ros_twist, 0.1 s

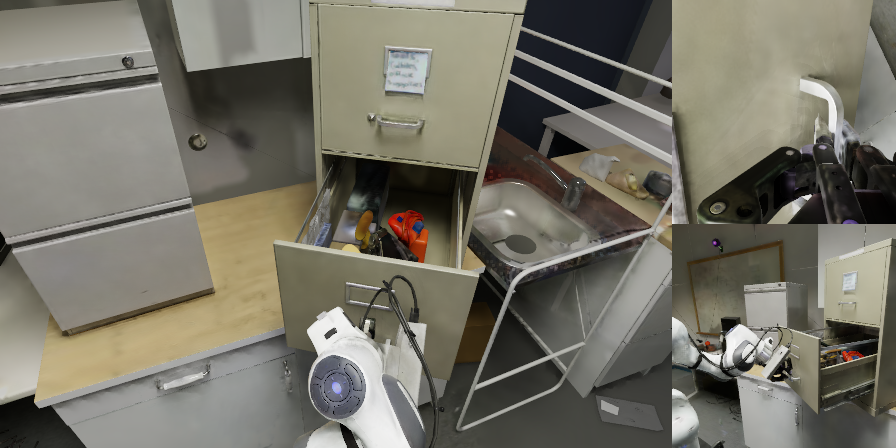R 408 -197 217, 59 -35 -73, -63 37 -68, 12. Camera -53 4 929, 75 -23 -63, -30 -95 -1

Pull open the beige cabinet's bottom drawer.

twist: {linear: {x: 0.002, y: 0.003, z: 0.000}, angular: {x: 0.00, y: 0.00, z: 0.00}}
gripper: {position: 0.000}
